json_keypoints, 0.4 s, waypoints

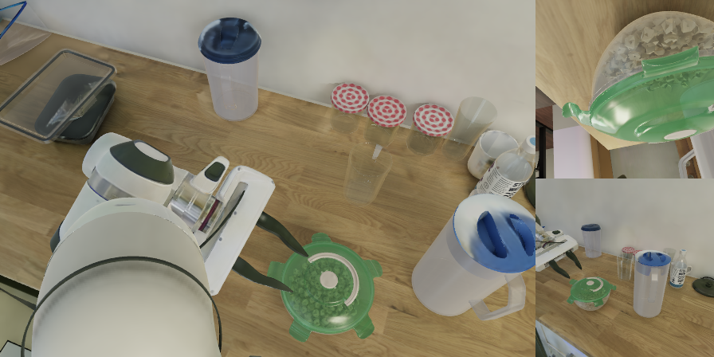R 385 66 168, -5 -92 -39, 97 -14 20, 55. Camera 144 13 806, 51 19 -84, 35 -94 0
{"arm": {"points": [390.5, 176.0, 214.9, 348.3, 70.8, 160.5, 421.0, 60.6, 175.5]}}

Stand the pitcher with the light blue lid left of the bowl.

{"arm": {"points": [377.2, 50.3, 299.0, 334.5, -16.1, 201.0, 399.8, -47.6, 223.1]}}
